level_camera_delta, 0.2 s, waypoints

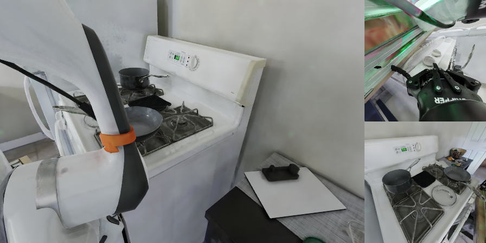R -254 433 318, -38 52 76, -21 -85 48, 0. Camera 445, 2 53 85, 100 -4 0

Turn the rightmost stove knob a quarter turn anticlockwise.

R486512518500500500499
